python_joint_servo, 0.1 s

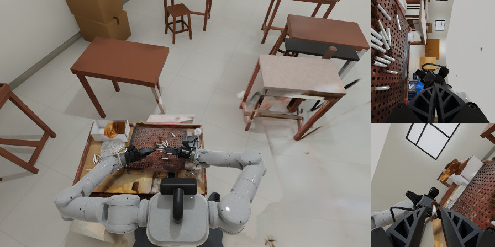R joints -15 -56 -34 -87 130 -14 46, 398 94 176, 19 98 7, 57 -5 -82, 21. L joints 69 -21 -35 -86 -125 43 -46, 397 172 172, 36 -93 0, 2 1 100, 3. Camera -129 -11 1255, 56 -1 -83, 1 -100 2
right.servo_j([-0.263, -0.971, -0.600, -1.524, 2.277, -0.252, 0.806])
right.gripper.move(0.021)
left.servo_j([1.210, -0.371, -0.614, -1.507, -2.178, 0.752, -0.803])
left.gripper.move(0.003)

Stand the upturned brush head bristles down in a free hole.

right.servo_j([-0.267, -0.982, -0.598, -1.519, 2.280, -0.255, 0.799])
left.gripper.move(0.000)
